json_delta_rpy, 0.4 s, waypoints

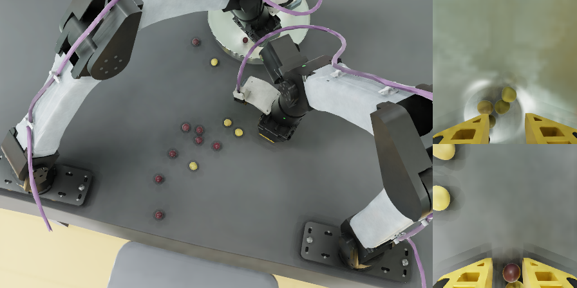R 214 -113 13, 5 18 -98, 95 -30 -1, 19. L 411 -53 43, 30 -25 -92, -64 -76 0, 24. Camera -157 -78 858, 34 7 -94, 23 -97 0

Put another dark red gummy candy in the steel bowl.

{"right": {"position": {"x": 0.4, "y": -2.3, "z": 6.9}, "rotation": {"roll": 0.7, "pitch": -0.9, "yaw": -0.7}, "grip": 0.07}, "left": {"position": {"x": -2.9, "y": 36.4, "z": 105.4}, "rotation": {"roll": -16.2, "pitch": -14.6, "yaw": -4.5}, "grip": 0.26}}
